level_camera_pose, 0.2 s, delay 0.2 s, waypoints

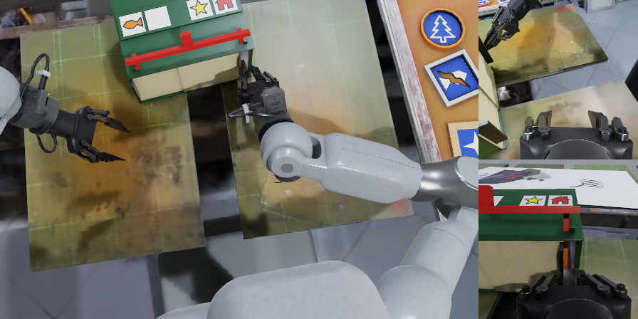R 15 1049 471, -25 58 78, 95 1 30, 21. L -239 993 275, 64 76 -8, -14 0 -99, 60. Camera 1153, 0 97 24, 100 0 0
R504762368475558578595501530021 L440748319564576492486500401060

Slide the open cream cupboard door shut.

R508762369476558578596501529022 L440748319564576492487500401060
